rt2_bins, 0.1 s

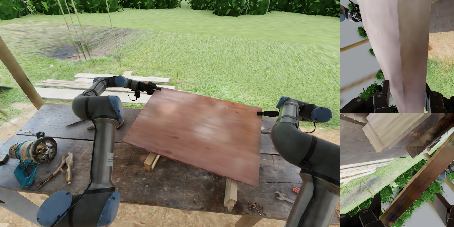R 745 -524 192, 19 93 -31, -75 34 57, 72. L 884 165 179, 13 -96 -24, 30 27 -92, 42. Camera -113 -142 844, 74 16 -65, 22 -98 0

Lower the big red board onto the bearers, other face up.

0 129 128 125 128 129 128 46 129 128 125 128 130 128 135
